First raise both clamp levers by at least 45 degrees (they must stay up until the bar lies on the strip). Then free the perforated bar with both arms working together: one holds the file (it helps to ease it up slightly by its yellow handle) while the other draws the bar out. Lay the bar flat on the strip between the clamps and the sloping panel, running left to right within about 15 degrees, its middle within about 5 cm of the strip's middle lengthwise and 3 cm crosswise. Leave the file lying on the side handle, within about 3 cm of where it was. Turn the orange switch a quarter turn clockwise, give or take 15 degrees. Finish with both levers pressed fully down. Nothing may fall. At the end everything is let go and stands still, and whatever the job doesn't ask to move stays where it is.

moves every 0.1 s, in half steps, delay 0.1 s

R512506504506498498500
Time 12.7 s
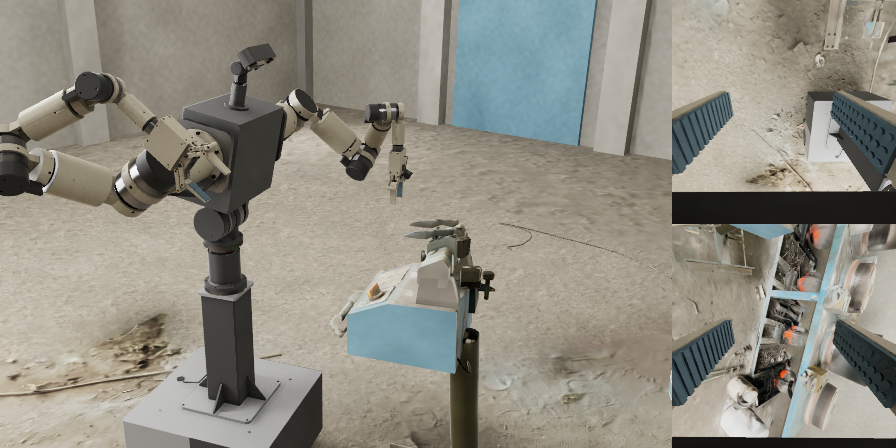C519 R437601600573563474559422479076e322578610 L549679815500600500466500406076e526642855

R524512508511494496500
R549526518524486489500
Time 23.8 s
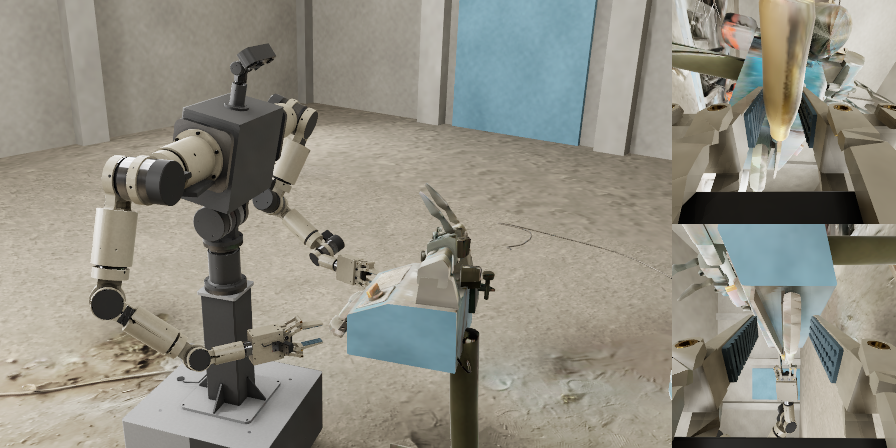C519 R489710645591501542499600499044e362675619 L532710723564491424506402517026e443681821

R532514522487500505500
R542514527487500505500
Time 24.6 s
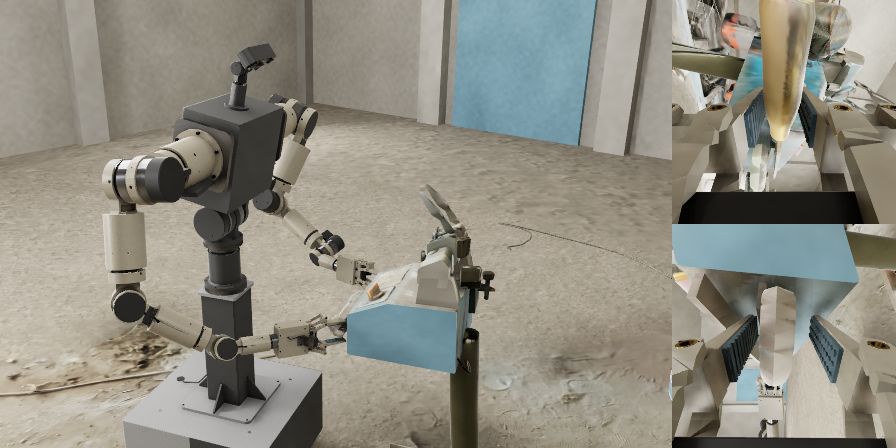C519 R504713654591507541497599491044e373680624 L532710723564491424506402517026e443681821

R497506491
R497506491
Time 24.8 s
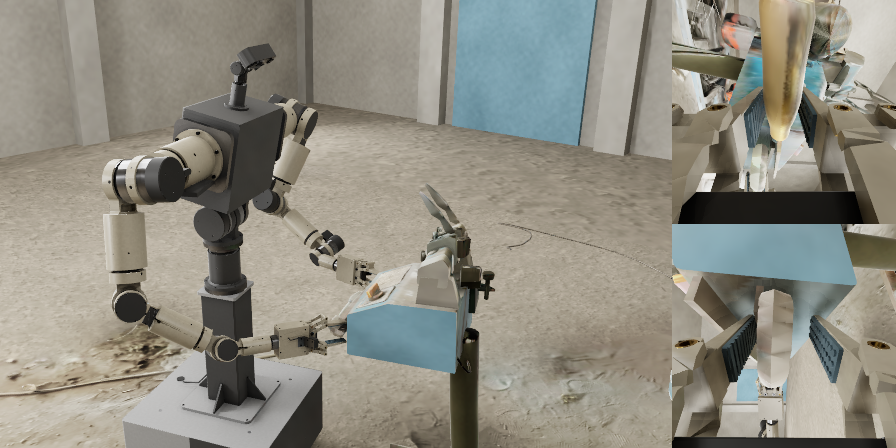C519 R504714653591507541497599491044e373680623 L532710723564491424506402517026e443681821

R496506489
R495504487
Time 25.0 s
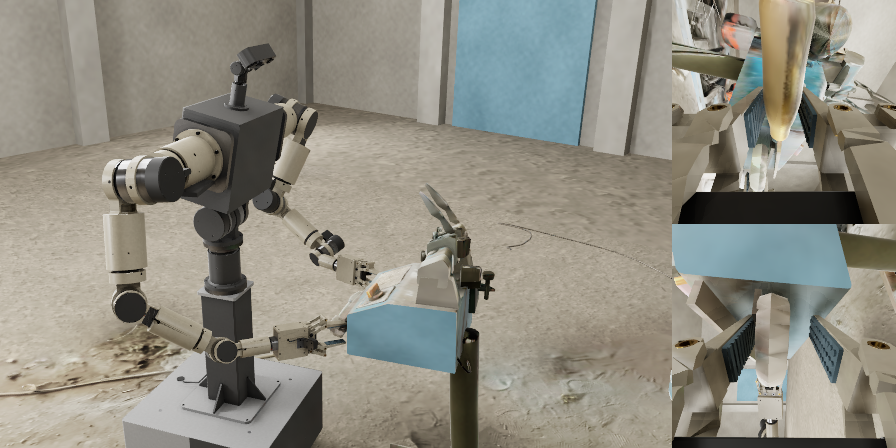C519 R503714652591507541497600491044e373679623 L532710723564491424506402517026e443681821

R494504483
R493502481
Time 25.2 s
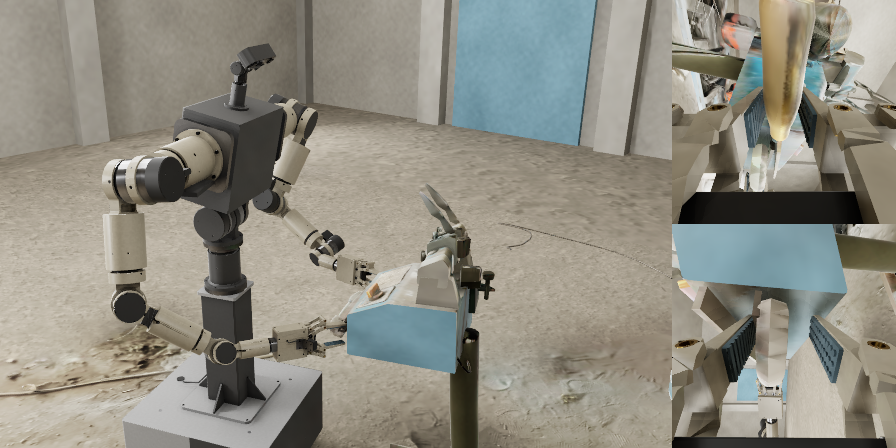C519 R503714651591506541497600491044e373679622 L532710723564491424506402517026e443681821

R496502482
R496502482
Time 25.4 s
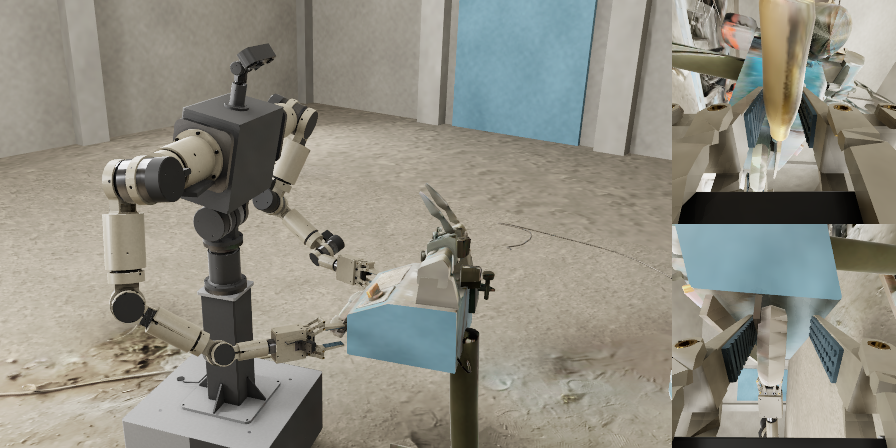C519 R502714649591507542497600491044e373679621 L532710723564491424506402517026e443681821

R493502481
R493502481
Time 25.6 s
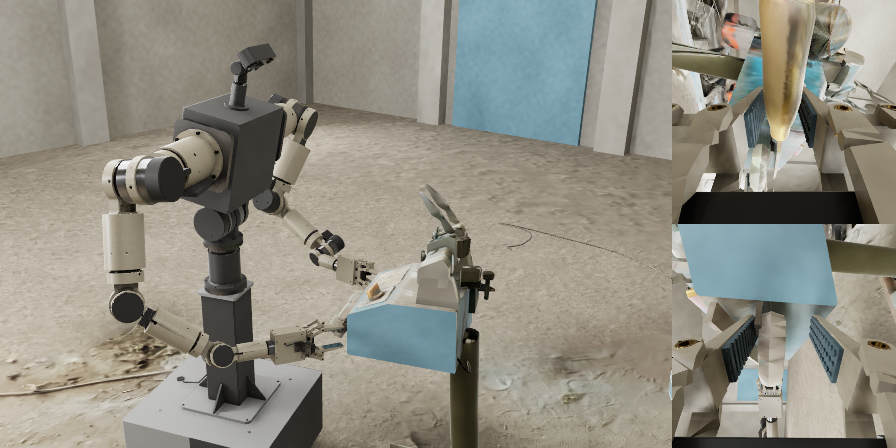C519 R502714647591507541497600491044e373678620 L532710723564491424506402517026e443681821

R494502483
R494504483
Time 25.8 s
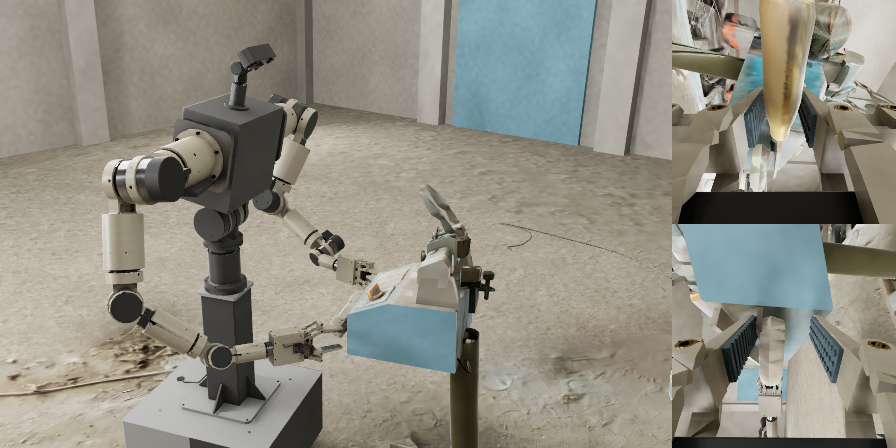C519 R501714646591507542497600491044e372678619 L532710723564491424506402517026e443681821

R494504483
R493502481
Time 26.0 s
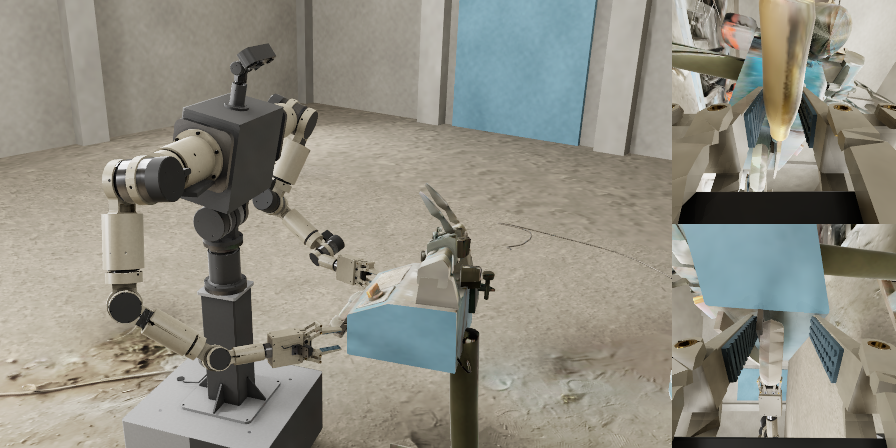C519 R500714644591506542497600491044e372678618 L532710723564491424506402517026e443681821

R495496485
R498490488
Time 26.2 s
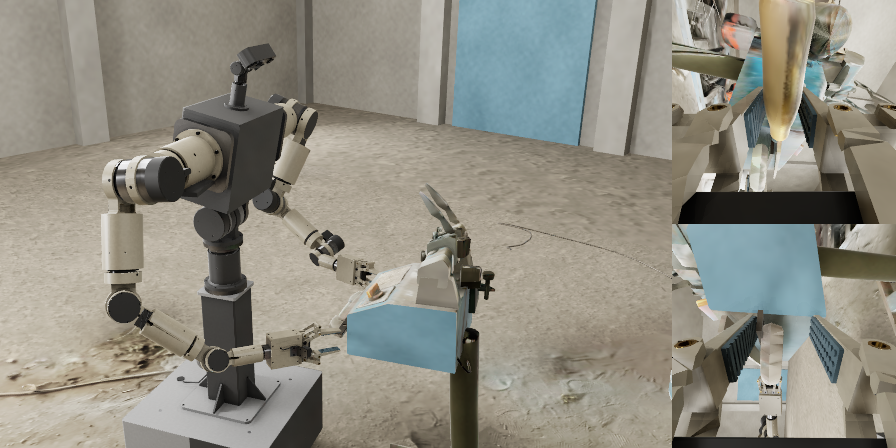C519 R500714642591507542497600491044e372677617 L532710723564491424506402517026e443681821

R500482494504500501491
R499478498508500497491
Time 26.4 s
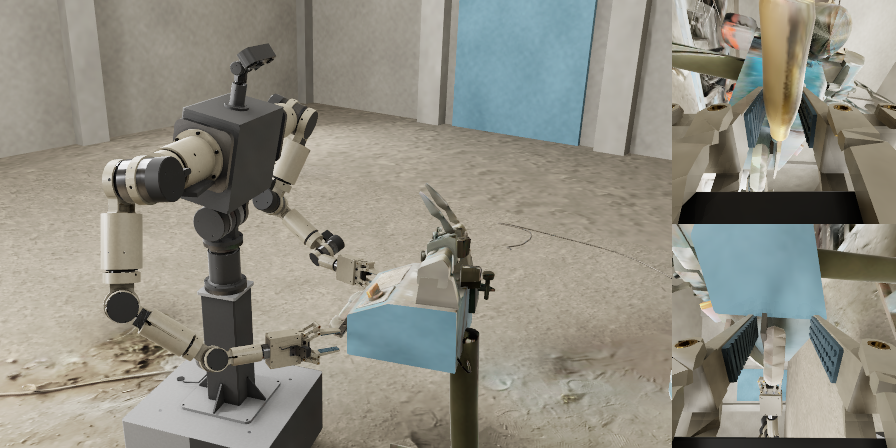C519 R500713641591507541497600491042e371677616 L532710723564491424506402517026e443681821

R499484498511500496486
R499490498515500495491
